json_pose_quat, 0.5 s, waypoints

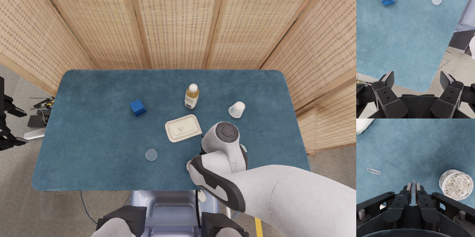R 395 -125 61, -1 6 -100, -85 52 4, 7. L 355 429 429, 0 1 -100, -91 -41 -1, 76. Camera 254 -7 852, 35 2 -94, 8 -100 0
{"right": {"position": [0.395, -0.125, 0.061], "rotation": [0.010, -0.490, 0.871, 0.026], "gripper": 0.007}, "left": {"position": [0.355, 0.429, 0.429], "rotation": [0.004, -0.840, 0.542, 0.000], "gripper": 0.076}}

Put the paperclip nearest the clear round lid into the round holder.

{"right": {"position": [0.322, -0.088, 0.103], "rotation": [0.002, -0.709, 0.706, 0.000], "gripper": 0.000}}
